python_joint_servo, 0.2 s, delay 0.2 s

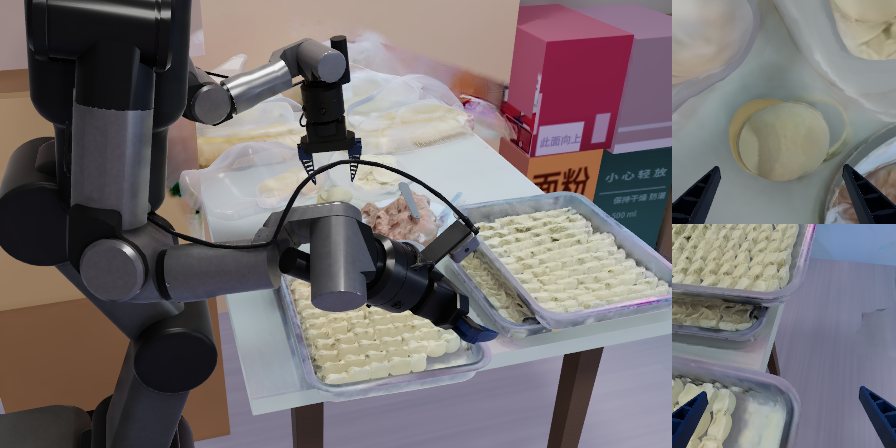R joints 2 -12 -25 -107 133 -58 51, 427 -319 153, 77 21 -60, 23 -97 -5, 101. L joints -28 8 22 -84 3 97 30, 397 316 76, 11 3 -99, 96 -26 10, 79. Camera 27 -1058 769, 23 84 -50, 96 -26 0
right.servo_j([0.026, -0.206, -0.430, -1.875, 2.318, -1.014, 0.898])
right.gripper.move(0.101)
left.servo_j([-0.486, 0.135, 0.377, -1.468, 0.046, 1.695, 0.515])
left.gripper.move(0.079)

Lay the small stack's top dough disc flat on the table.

left.servo_j([-0.497, 0.133, 0.391, -1.441, 0.039, 1.689, 0.524])
left.gripper.move(0.080)
